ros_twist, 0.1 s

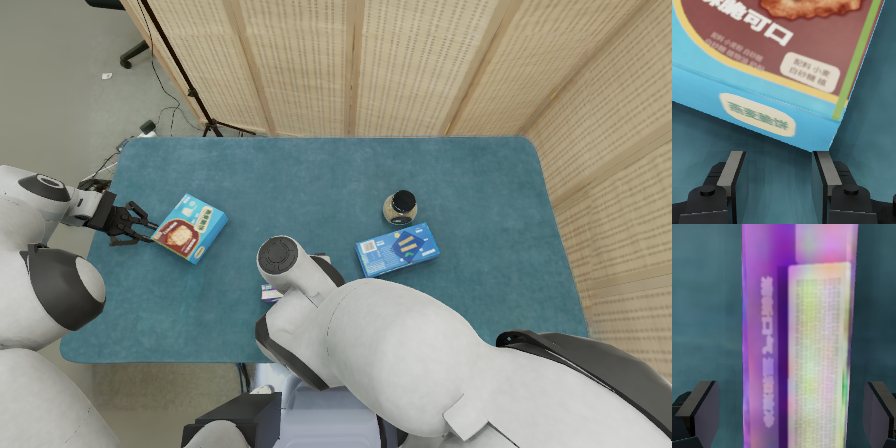R 377 72 46, 0 -1 -100, -99 -10 0, 61. L 542 517 27, -8 -58 -81, -99 12 1, 28. Camera 239 -21 859, 37 0 -93, 0 -100 0

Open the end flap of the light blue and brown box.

right_twist: {linear: {x: 0.014, y: -0.006, z: 0.134}, angular: {x: 0.00, y: 0.01, z: -0.05}}
right_gripper: {position: 0.077}
left_twist: {linear: {x: -0.037, y: -0.005, z: 0.000}, angular: {x: 0.00, y: 0.00, z: 0.00}}
left_gripper: {position: 0.028}
